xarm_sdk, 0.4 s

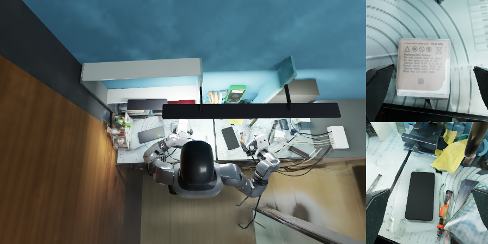R 163 -278 190, 74 32 -59, 35 -93 -6, 82. L 268 52 31, 57 -7 -82, -13 -99 -1, 82. Camera -12 49 1082, 30 0 -96, -2 -100 -1
right.set_servo_cartesian([163.0, -278.5, 190.4, -174.2, -53.4, 15.9])
right.set_gripper_position(850)
left.set_servo_cartesian([268.3, 51.8, 31.4, -179.5, -34.8, -7.9])
left.set_gripper_position(850)

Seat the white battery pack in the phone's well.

left.set_servo_cartesian([271.2, 61.8, 24.3, -179.5, -34.2, -8.4])
